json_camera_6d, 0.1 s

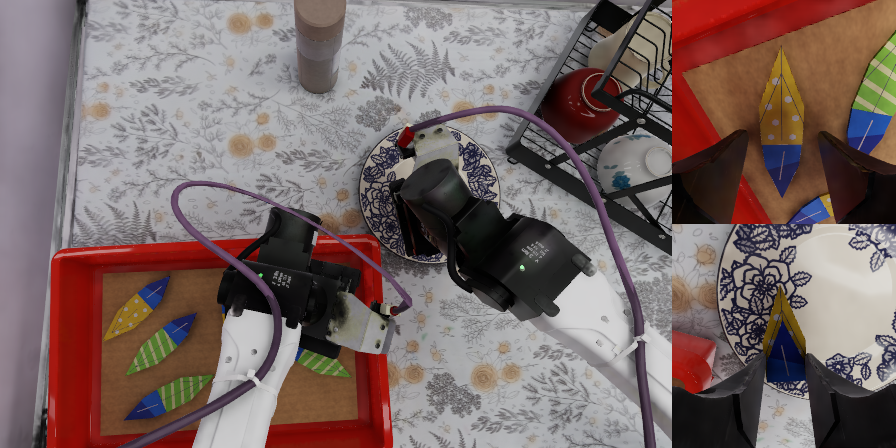R 114 -8 663, -22 -34 91, 94 -34 10, 34. L -39 111 680, 33 23 91, -27 95 -14, 58. Camera 723, 5 -13 -99
{"right": {"position": [0.114, -0.008, 0.663], "rotation": [-0.278, -0.876, -0.394, 0.936, -0.340, 0.095], "gripper": 0.034}, "left": {"position": [-0.039, 0.111, 0.680], "rotation": [0.902, 0.203, -0.381, -0.274, 0.951, -0.143], "gripper": 0.058}}

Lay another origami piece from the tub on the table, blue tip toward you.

{"right": {"position": [0.101, -0.024, 0.688], "rotation": [-0.345, -0.847, -0.405, 0.905, -0.415, 0.098], "gripper": 0.018}, "left": {"position": [-0.037, 0.119, 0.695], "rotation": [0.905, 0.189, -0.381, -0.272, 0.946, -0.177], "gripper": 0.058}}
